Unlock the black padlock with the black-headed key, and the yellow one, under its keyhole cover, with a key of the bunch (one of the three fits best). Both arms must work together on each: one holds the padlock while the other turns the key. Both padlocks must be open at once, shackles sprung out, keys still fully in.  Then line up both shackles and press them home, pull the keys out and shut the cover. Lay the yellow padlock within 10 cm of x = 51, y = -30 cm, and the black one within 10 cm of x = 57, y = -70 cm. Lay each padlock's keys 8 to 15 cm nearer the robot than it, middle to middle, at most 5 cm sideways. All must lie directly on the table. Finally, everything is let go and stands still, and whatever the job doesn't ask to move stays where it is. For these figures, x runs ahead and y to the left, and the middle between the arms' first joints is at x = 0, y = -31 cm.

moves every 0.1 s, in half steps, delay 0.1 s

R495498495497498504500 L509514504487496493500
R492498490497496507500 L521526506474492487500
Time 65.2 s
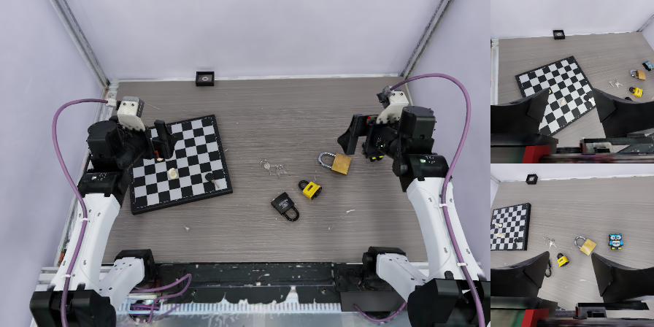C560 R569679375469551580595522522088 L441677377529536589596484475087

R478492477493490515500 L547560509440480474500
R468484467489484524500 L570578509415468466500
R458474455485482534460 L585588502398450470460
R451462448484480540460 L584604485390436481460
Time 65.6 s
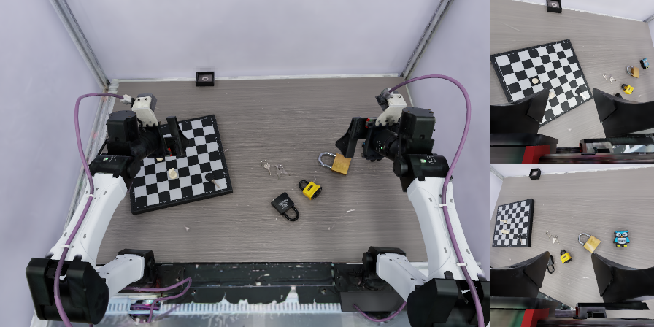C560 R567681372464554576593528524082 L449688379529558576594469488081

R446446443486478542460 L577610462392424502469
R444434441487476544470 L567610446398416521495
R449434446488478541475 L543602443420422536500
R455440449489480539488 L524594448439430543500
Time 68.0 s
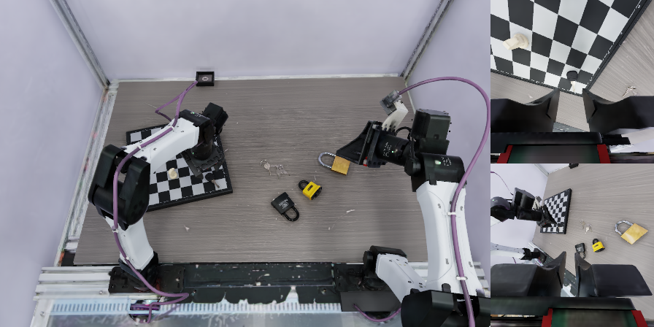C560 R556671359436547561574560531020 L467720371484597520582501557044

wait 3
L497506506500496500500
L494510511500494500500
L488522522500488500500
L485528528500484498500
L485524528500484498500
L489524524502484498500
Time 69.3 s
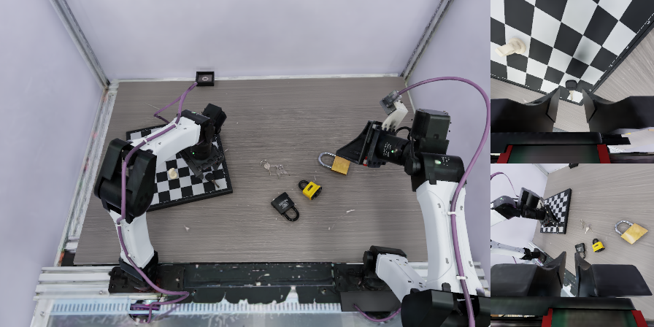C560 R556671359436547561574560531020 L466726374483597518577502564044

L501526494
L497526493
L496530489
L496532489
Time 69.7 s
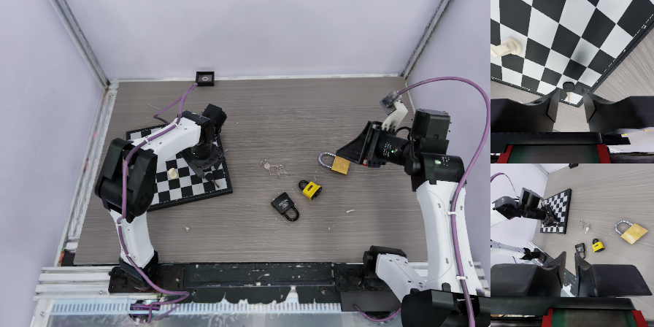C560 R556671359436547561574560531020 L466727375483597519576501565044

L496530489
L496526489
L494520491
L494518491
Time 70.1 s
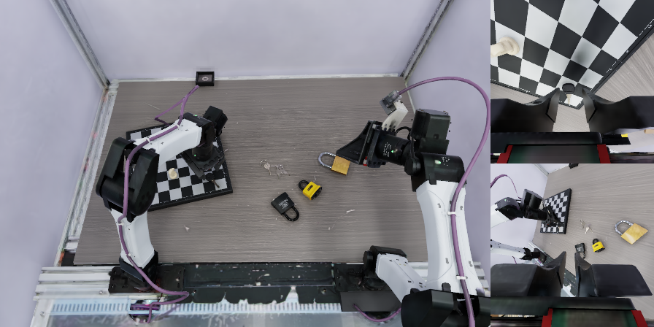C560 R556671359436547561574560531020 L467728375483597519575500566044

L494518491
L494514491
L497508495
L498504500
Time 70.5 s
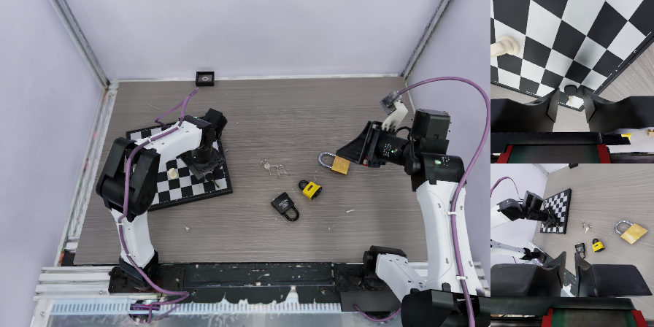C560 R556671359436547561574560531020 L466730373482597517575502566044

hold
hold
hold
hold
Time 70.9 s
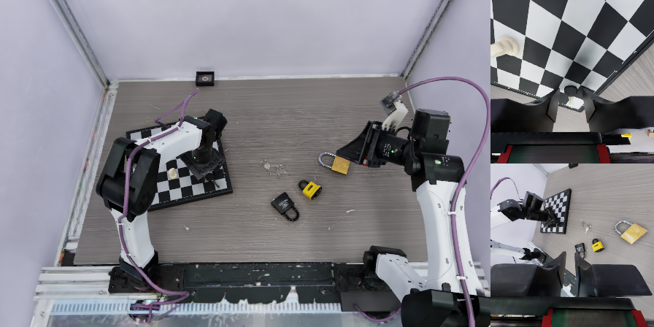C560 R556671359436547561574560531020 L466730374482597518575502566044

L500500498500500500460
L500500498500502500460
L500500498500500500470
L500500498500500500475
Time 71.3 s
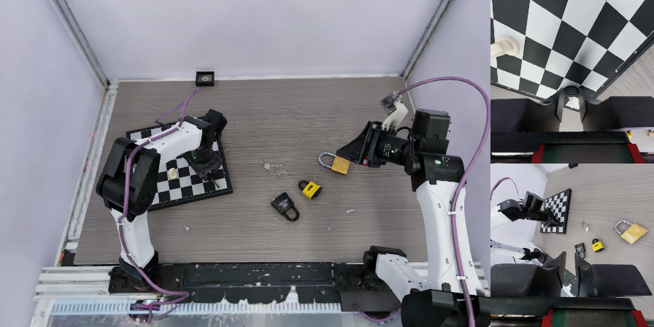C560 R556671359437547561574560531020 L466730374482597518575502566026

L500500498500500500475
L500500498500500500475
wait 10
L500488500
L500476500
L504446503498506498490
L507416507501510496490
R500500498 L534390517505538493490
R503498496 L561370530511566486490
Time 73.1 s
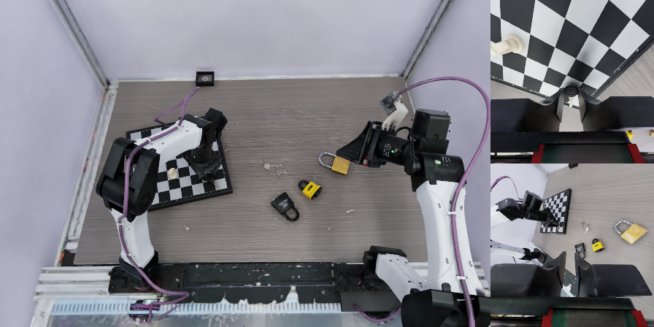C560 R556671359437547561574560531020 L466728373481597516576504565026

R505496493 L593366534518604481490
R508494491 L614368532524632478490
R507492487 L623374529532648480490
R503492484 L625374526538654481490
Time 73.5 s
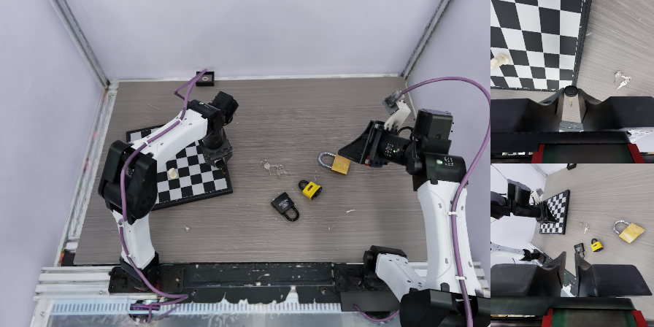C560 R558670359438548563575559529020 L480713377500596527598495517026

R501492482500494502500 L631368531548652481490
R499490482500492502500 L632364531557648480490
R498488479499492504500 L634368525563642481490
R496488479501492504500 L635372518567636480490
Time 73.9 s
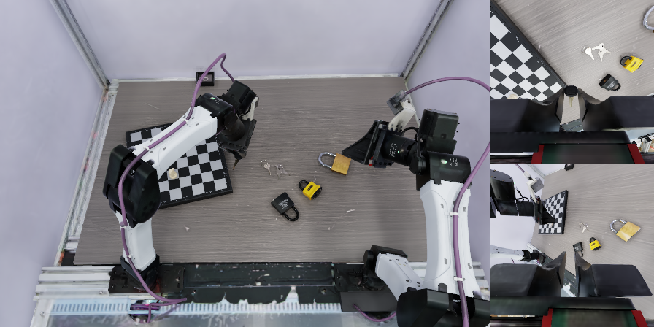C560 R559669358439548563576558528020 L495702379524592532590492457026

R496492479499492504500 L634376511569628480490
R496492479499492504500 L635376505572620477490
R496488479501492504500 L635378499574612475490
R496486479501492506500 L636380491574606473490
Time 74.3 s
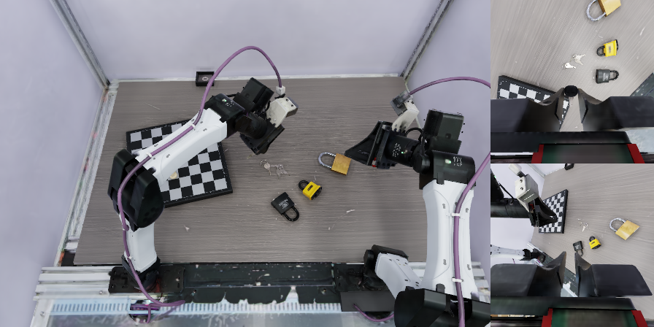C560 R560668357439548563576558528020 L514692377549582530545506411026

R494488478501492506500 L634382483575596471490
R494486478501490506500 L633380476573590469490
R492486478501490506500 L628384471571582467490
R492486478501492506500 L620390466569576466490
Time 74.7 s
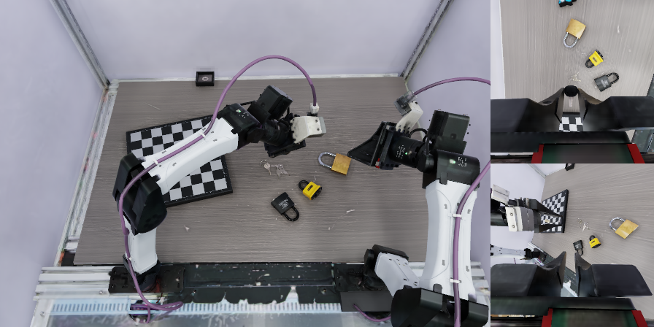C560 R562667356439548563576559529020 L531687371566572524504529404026

R492488478501492506500 L611400462566568466490
R492490480499492506500 L602410456561562467490
R482496488501492506500 L585414461553552469490
R474502499501492506500 L571410471544542470490
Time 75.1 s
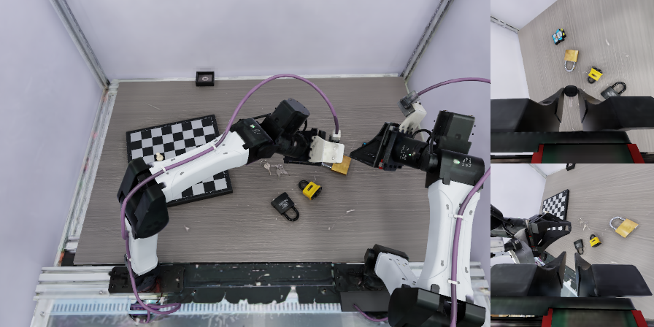C560 R562666355439548563575559529020 L543685365575564519482547414026

R461512513501492506500 L552410485534530472490
R453524524499494506500 L533418496525520474490
R461530525497498506500 L522428500519514477490
R473528523 L518432501514512478490
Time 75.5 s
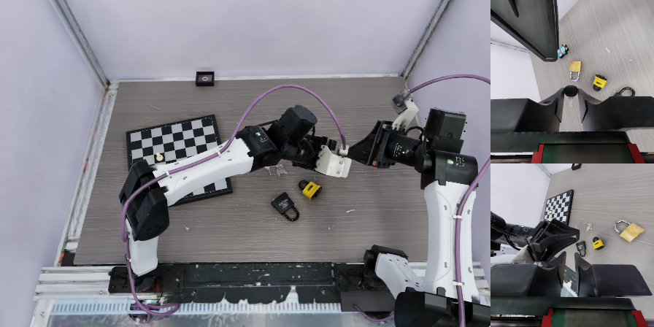C560 R556667356435546560573560533020 L549682362580558517474557422026

R488520518498506502500 L516432499512510480490
R494518511 L516430499512510480490
R495518503 L515430499512510480490
R494520499 L515434499510508481490
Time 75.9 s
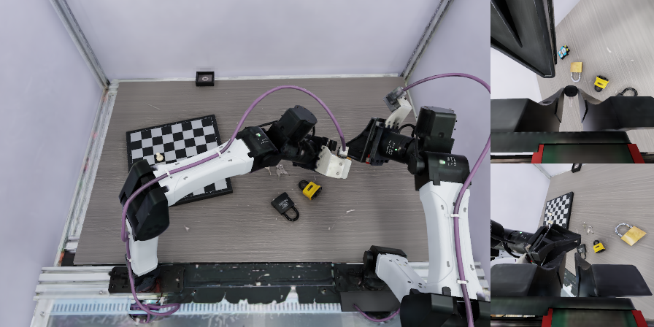C560 R556667359436545563574559532020 L550681362581557516474559424026

R494520499493498503500 L510440500507506483490
R493520497493498503500 L506454501506504489490
R493518497 L503472505503500493490
R494512497 L501486504
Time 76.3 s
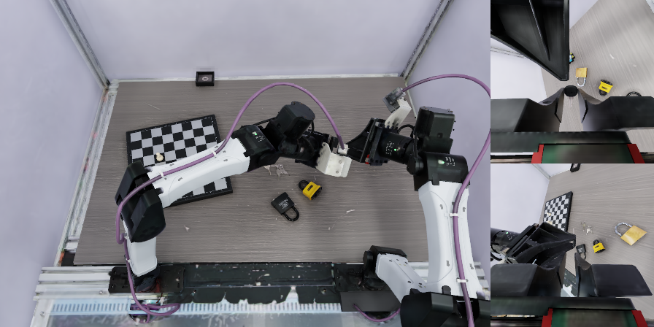C560 R555669359436546562573560531020 L552674361585550515475564427026

R496504499
L500504502
L498506502
L500504502
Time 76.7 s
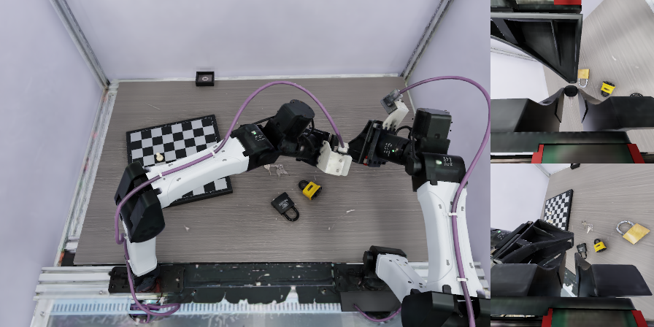C560 R555669359436546561573561531020 L552673361586549515476564427026

L497506504
L498506502
L498506502
L498508502
L498508502
L498506502
L498506500
R500502502 L500506502
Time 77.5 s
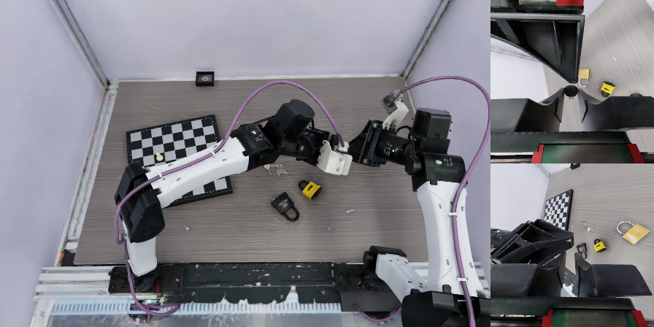C560 R555669359436546561573561531020 L552673361586549516477564427026

R497504504 L500506500
R494508509 L500506500
R489514514502500498500 L500506500
R491518517 L500506500
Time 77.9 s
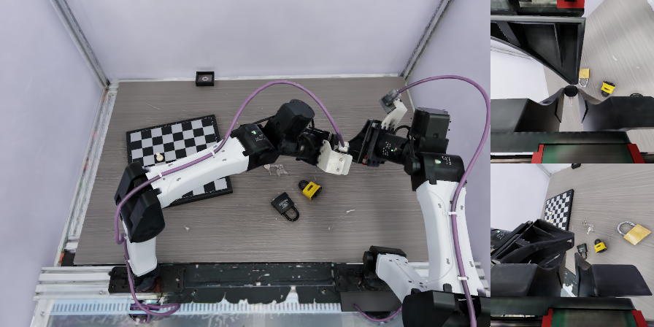C560 R554670359435546560572561532020 L552673362586549516477564427026

R493516517 L500504500
R497510518 L500504500
R499508518
R497508516
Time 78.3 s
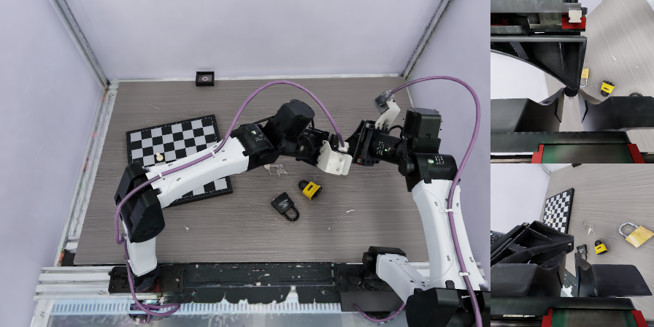C560 R552672360434546560572561533020 L552673362585550516476564427026

R497510516
R495510515
R493510517
R492510519 L504498499
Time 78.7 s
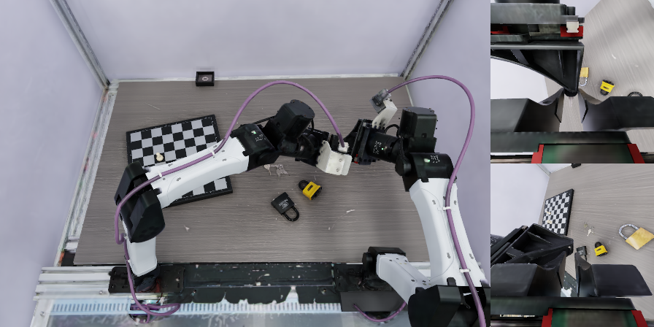C560 R551673362435546560573561533020 L551674362585551516476564427026

R493510517 L504498499
R495508515 L504498499
R497508514 L504498499
R500506512 L504498499
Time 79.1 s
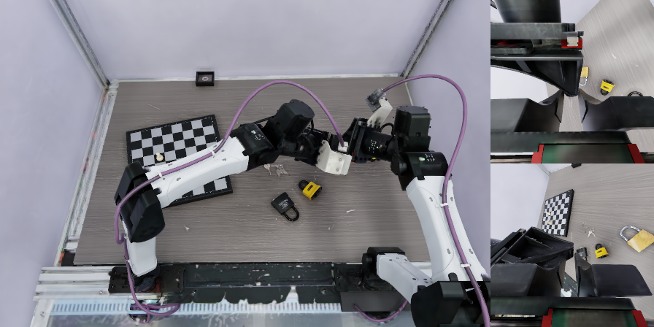C560 R549674364435546560573560533020 L551674362585551517476563426026

R500506510 L504498499
R503506507500504498481 L507498497
R503506507500504498481 L507498495
R503508505498504498489 L505498495
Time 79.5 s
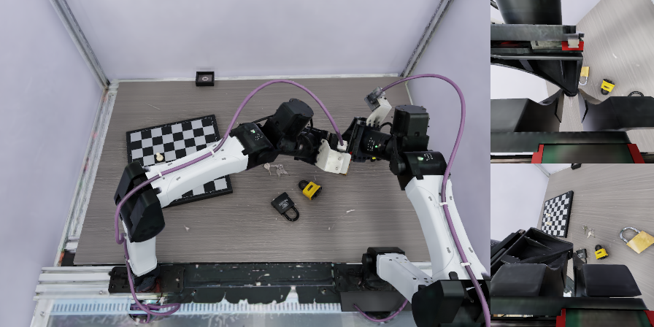C560 R549674365436546561573560532008 L551674363585550517477564426026

R500504502 L505498495
R500504502 L505498495
R500504502 L505498495
R500504502 L505498497
L505498495
L505500495
L505498497
L505498495
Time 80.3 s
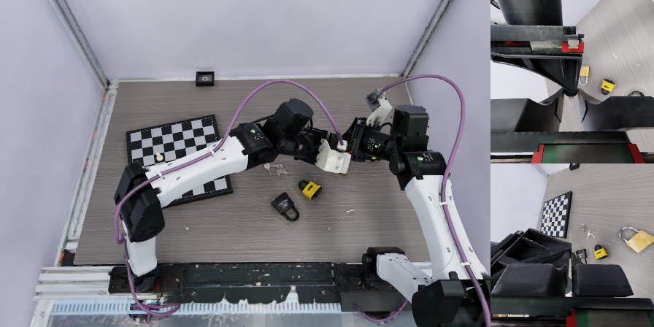C560 R549674365436546562574560531005 L551674363585551517477564426026

L505498495
L505498495
L505498495
L505498495
L505498495
L505498497
L505498497
L505498497
L505498497
L503498496
L503498496
L503498496
L503498496
L503498496
L503498496
L503498496
L503498496500502498517
L503498496500502500517
L503498496500502500516
R502494500 L486512508499496508500
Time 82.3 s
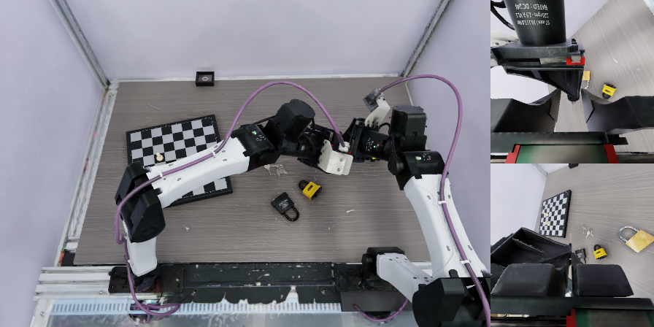C560 R549676365436548561574560531005 L554671361587546515477566428041

R502488500 L482516511498494510500
R502488500 L484516511498494510500
R502488500 L484516509498494510500
R502488500 L484516509499494508500
R502488500 L484514509499496508500
R500490500 L484514509499494508500
R500488500 L486514510499494508500
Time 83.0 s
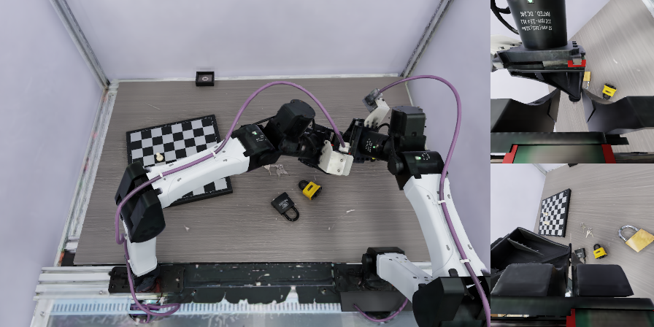C560 R549676365436548560574560531005 L553672361587547514477565428041

R500488500 L484510509499494506500
R500488502 L484504509499496504500
R498490502 L471492505
R498490502 L457478500
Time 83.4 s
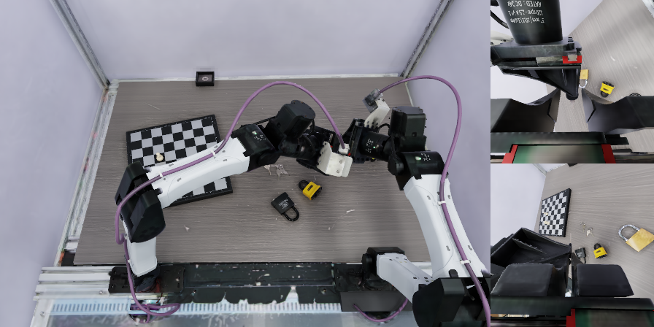C560 R549676364436548560574560530005 L552674361585550514475564427042

R502488502507494495496 L440472497496494501540
R506488503510490492496 L423462496494492499540
R509486504514482480496 L422470502484484501529
R516494501514474468496 L430488505473478503500
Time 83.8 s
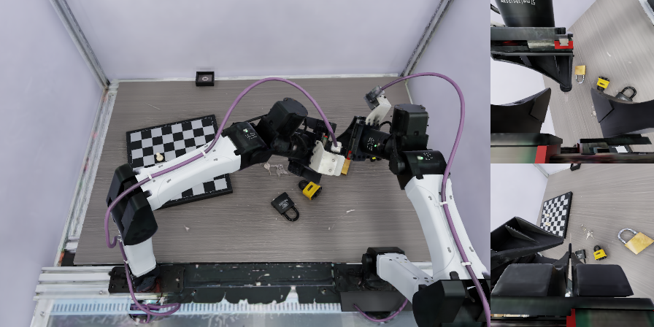C560 R549673365436546562574557535005 L546671360584552514474562426081

R520502500514468460496 L440514505460470507500
R523506496513464456496 L446532504453464509500
R524512490513462456496 L449534500447456510500
R525514488513462456496 L453534501445448510500
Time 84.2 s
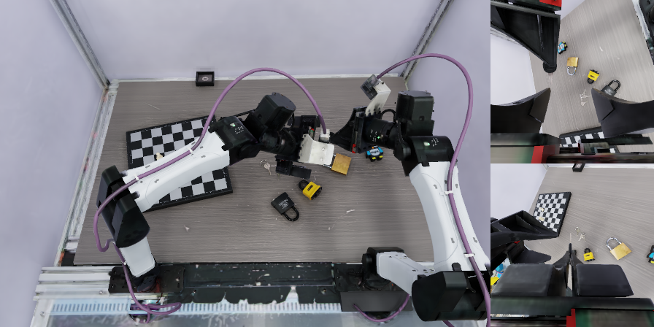C560 R551668368436550558577538552005 L536674359579560514482544412082

R523514486512460458496 L455536502441438511500
R521514486510460459496 L459542502439432513500
R519512487509460461496 L461554501436422516500
R517514487509460463496 L466566498433416520500
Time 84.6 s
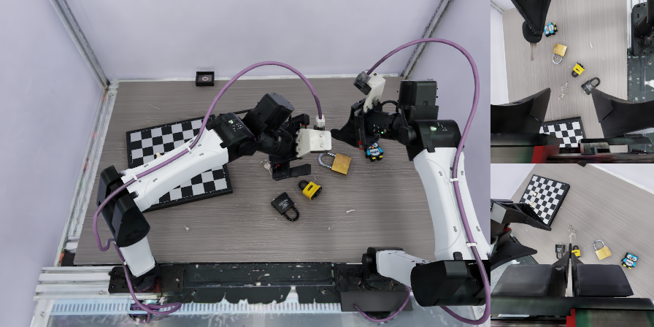C560 R554665368436555554573520566005 L531678357572568515501520402082

R515514487507462463496 L469574492432406524500
R511514486507462465496 L474574485434400524500
R509514487506462467496 L479574480438390525500
R507516487506464467496 L485574473442384526500
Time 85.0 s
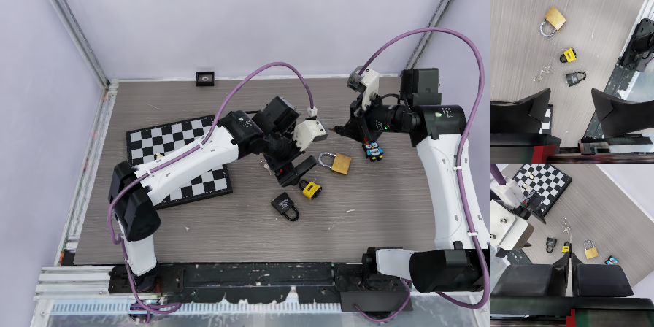C560 R555663369437560549563503578005 L527688355556581517540492409082

R500516488504464468496 L493574470448376527500
R498516487504464468496 L497574473454368528500
R498516489504466470496 L498576477464358530500
R498516489501468472496 L497578481472350531500
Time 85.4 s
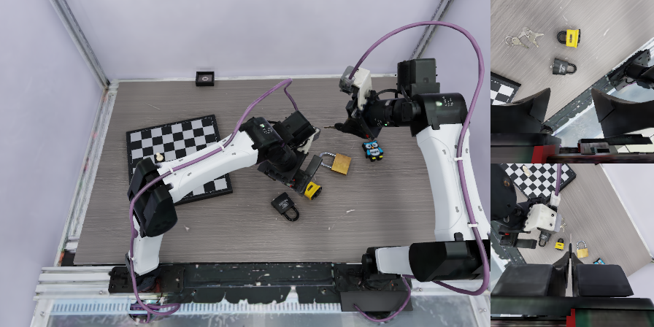C560 R555661369437564544549489586005 L527698348535592518582480446082

R496518489501468474496 L496580489486342532500
R494516489501470474496 L495580495496338534500
R494520489498472477496 L486582508510348534500
R494520487498476479496 L477582516518362534500
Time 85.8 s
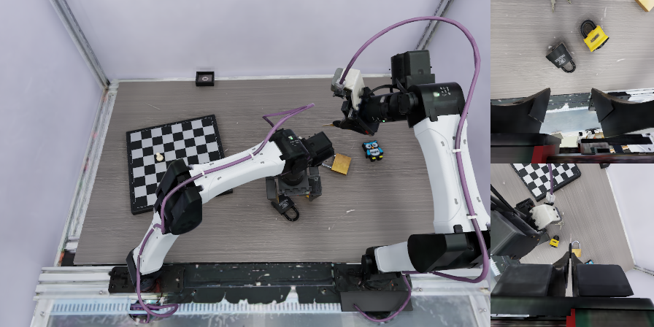C560 R553659370438567540536479591005 L530709343506598520599491512082

R498522487495482483496 L465578526521398530500
R501524486492488486496 L460568531519428526500
R503524486490492488496 L463546532517456519500
R504524489490494490496 L468530527515474515500
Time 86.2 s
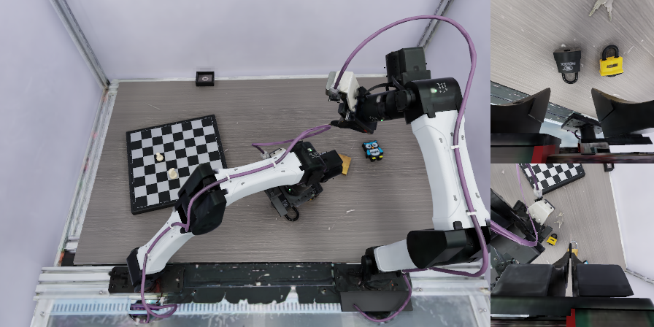C560 R553658370438569537528475593005 L530720343486597522583500556082

R502524488489496492496 L470522521512486514500
R502524488489496492496 L470520517509492516500
R502520490491496494496 L471520515507494516500
R501516492493498495496 L471520515507496516500
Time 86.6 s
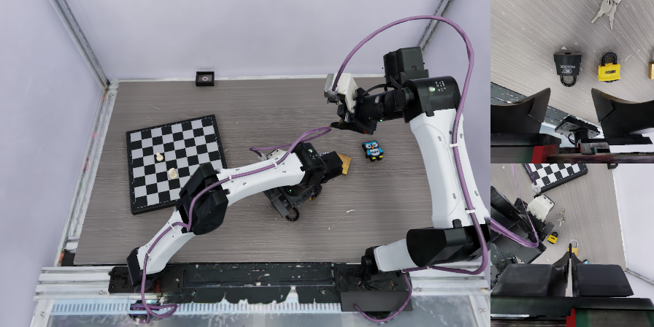C560 R553660369440572534525476594006 L530721344484596523579498561082

R503508494 L471520513507496516500
R501504496 L473518511508498514500
L477516506504498511500
L485510503502498509500
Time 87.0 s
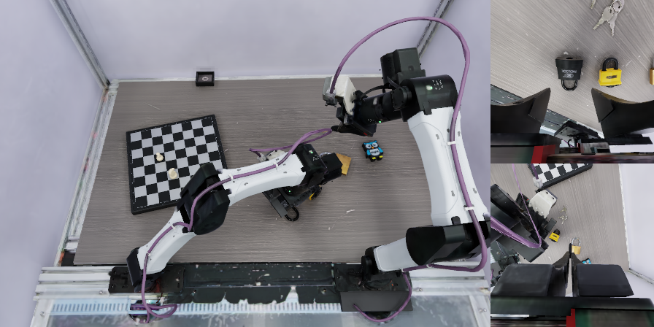C560 R553661368441574533525478594006 L527723346479594526579501562082

L493502503
hold
L504494501
L506492501
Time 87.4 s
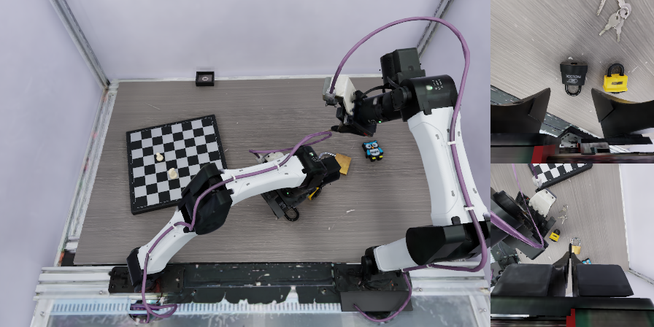C560 R553661368441574533524478594006 L525724346476593526578503562082

L506492501
L506492501
L506492501
L506494501
L506494501
L504496501
hold
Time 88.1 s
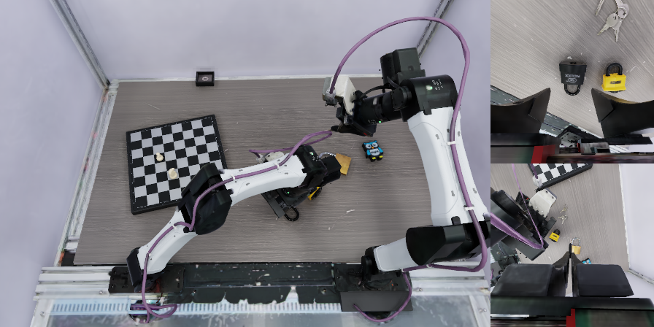C560 R553661368441574533524478594006 L526724346477594526578502562082

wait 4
L500508500498502500500
L500516502498504500500
L499532504
L497542507498506500500
L494550509498506500500
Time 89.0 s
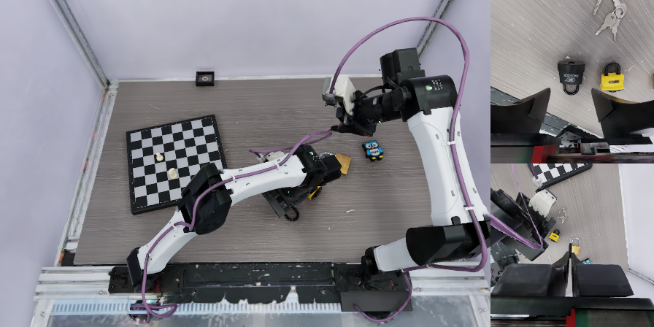C560 R553662369441573533524478594006 L526725346477594527578501562082

L496542509498506500500
L500536508498506498500
L500530508
L497534506
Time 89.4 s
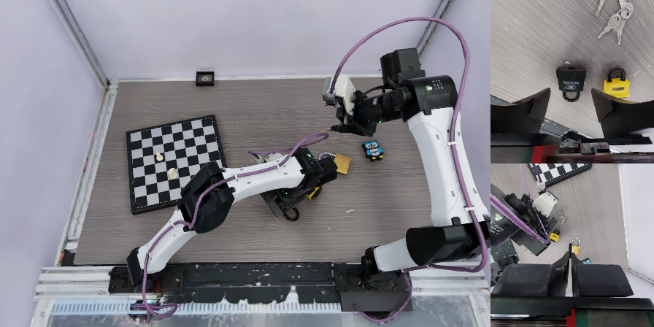C560 R553661368441573533524477594006 L526729348477594527579502561082

L495532505
L495532505
L495528503
L498526502
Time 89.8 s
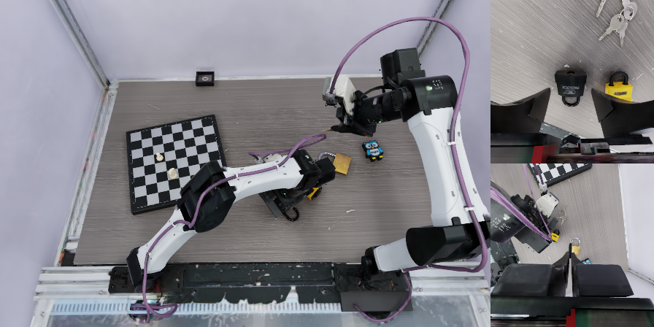C560 R553661368441573533524477594006 L525732349478594527579502561082

L498522500
L496520499
L494520499
L494518497
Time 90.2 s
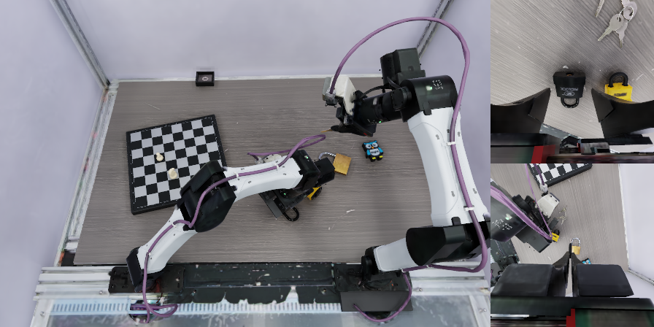C560 R553661368441573533524477594006 L525732349478594527579501561082

L494518497
L494518497
L494514497
L498508500
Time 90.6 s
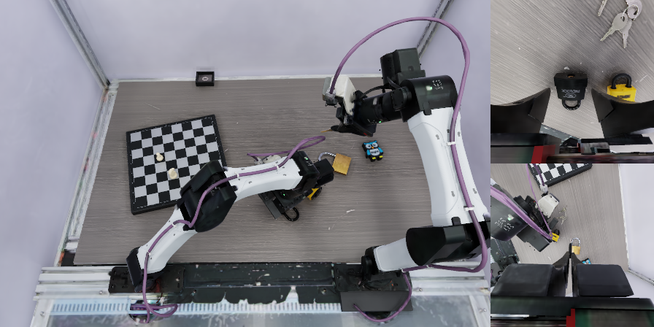C560 R553661368441573533524477594006 L525734349478594527580502560082

L502504500
hold
hold
hold
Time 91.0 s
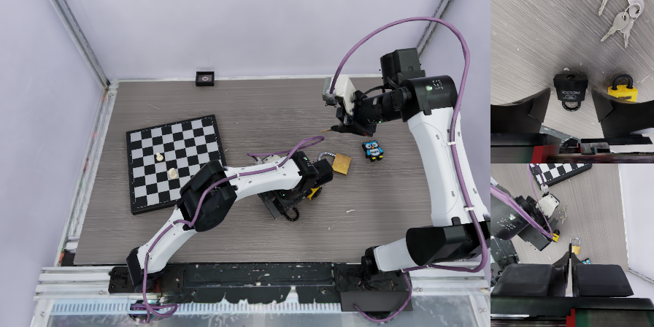C560 R553661368441573533525477594006 L525734349478594526580502560082

hold
L500502500500500500460
L500502500500500500460
L500500500500500500460
L498500500500500500460
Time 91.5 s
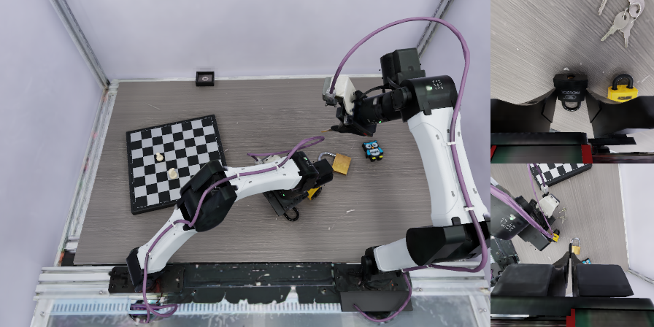C560 R553661368441573533525478594006 L525734349478594526580502560054

L498500500500500500460
L498500500500500500460
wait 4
L500482500
L500466500
R500498502500498500496 L496436497493508493490
R502498502500496498496 L491406492485516483490
